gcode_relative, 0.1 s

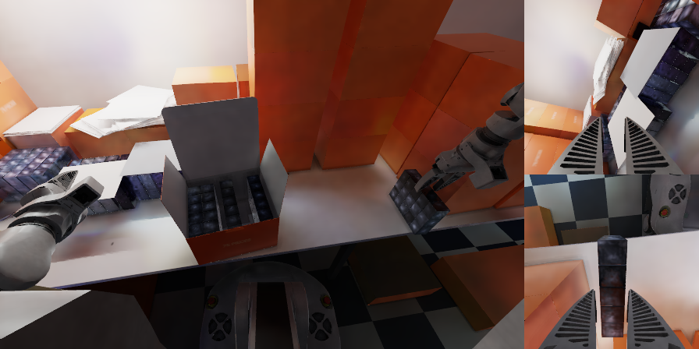R 360 -530 151, 21 1 -98, -5 100 0, 54. L 270 503 284, 85 41 -34, -14 -44 -88, 36. Base. Head 0 44. Camera -116 25 682, 71 0 -70, 0 -100 -1

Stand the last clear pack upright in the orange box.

T1 G91 G1 X1.3 Y0.6 Z-6.8 A0.0 B0.0 C0.0 S54.2
T2 G91 G1 X0.0 Y0.0 Z0.0 A0.0 B0.0 C0.0 S36.4
